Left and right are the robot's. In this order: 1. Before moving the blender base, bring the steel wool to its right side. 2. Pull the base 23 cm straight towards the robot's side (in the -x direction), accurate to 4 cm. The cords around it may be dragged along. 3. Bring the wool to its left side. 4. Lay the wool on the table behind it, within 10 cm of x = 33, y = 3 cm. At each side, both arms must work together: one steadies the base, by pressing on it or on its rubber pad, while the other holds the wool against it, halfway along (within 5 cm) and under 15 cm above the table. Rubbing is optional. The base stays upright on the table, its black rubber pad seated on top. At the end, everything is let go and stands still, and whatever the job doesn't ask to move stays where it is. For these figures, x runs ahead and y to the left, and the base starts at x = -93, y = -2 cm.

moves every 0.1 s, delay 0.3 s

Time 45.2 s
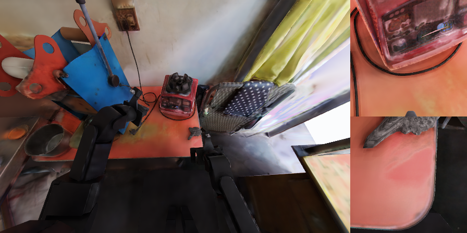C560 R538644282496586550600500509099e571604187 L473608320546564562580500440000e422603222

B520496501
B520497501
B520497501
B520497501
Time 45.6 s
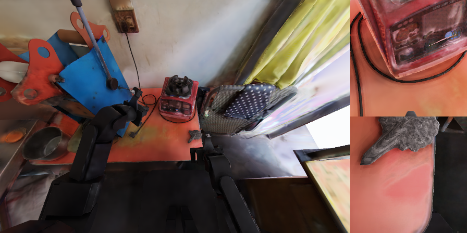C560 R538644282496586550600500509099e571604186 L473608320546564562580500440000e422603222

B520497501
B520497501
B520497501
B521497501
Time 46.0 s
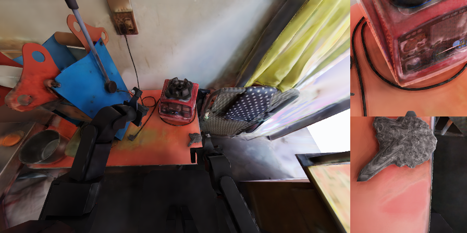C560 R538644282496586550600500509099e571604187 L473608320546564562580500440000e422603222

B521497502
B521497501
B520497501
B520497501
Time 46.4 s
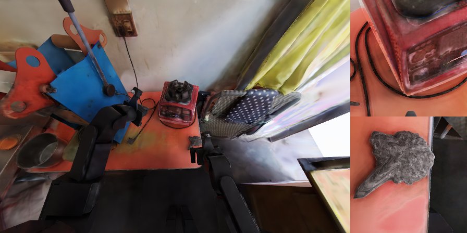C560 R538644282496586550600500509099e571604186 L473608320546564562580500440000e422603222

B520497501
B515497501
B510498501
B506498501
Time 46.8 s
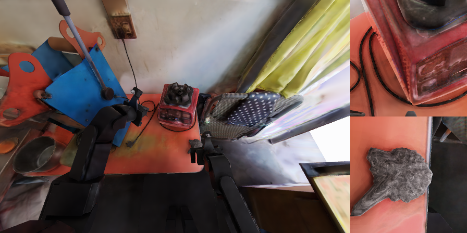C560 R538644282496586550600500509099e571604186 L473608320546564562580500440000e422603222

hold
hold
hold
hold
